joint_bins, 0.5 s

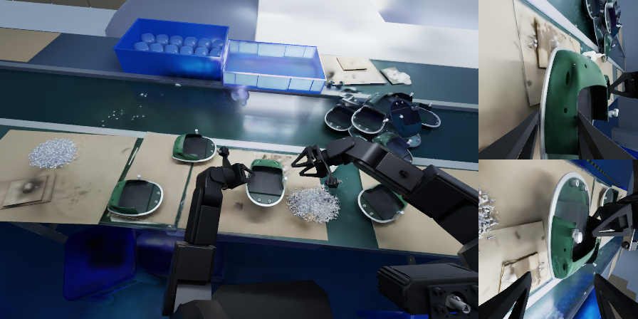R joints -56 32 64 -87 57 32 -53, 473 -46 166, -2 78 -63, 5 63 78, 64. L joints 20 -16 -10 91 70 13 -73, 478 124 119, 35 -77 -53, -13 -60 79, 38. Camera 91 206 775, 57 -6 -82, -5 -100 5

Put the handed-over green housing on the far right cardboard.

128 128 128 128 128 128 128 167 134 122 115 125 139 127 133 67
